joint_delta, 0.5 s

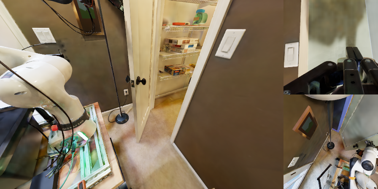R joints -17 -62 38 -138 4 126 40, 168 -394 1291, -29 -71 -64, 92 -38 1, 0. Camera -419 -138 1221, 69 -41 -59, -52 -85 -1

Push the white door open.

R458717382525463680325501
